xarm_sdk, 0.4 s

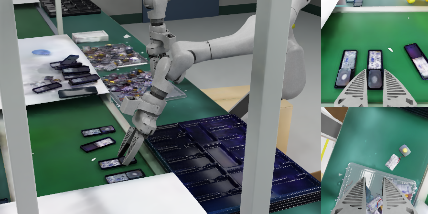R 414 -140 103, -4 7 -100, 94 34 -2, 49. L 729 328 24, 50 0 -87, 0 -100 0, 49. Camera 1126 1698 837, -33 -85 -40, -93 36 0
right.set_servo_cartesian([413.7, -139.7, 103.1, -179.1, -4.4, 110.0])
right.set_gripper_position(348)
left.set_servo_cartesian([729.0, 327.7, 24.0, -179.9, -29.7, -0.1])
left.set_gripper_position(346)

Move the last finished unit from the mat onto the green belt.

right.set_servo_cartesian([413.7, -139.7, 103.1, -179.2, -4.4, 110.0])
right.set_gripper_position(351)
left.set_servo_cartesian([730.2, 330.1, 23.9, -179.6, -29.9, -0.2])
left.set_gripper_position(275)
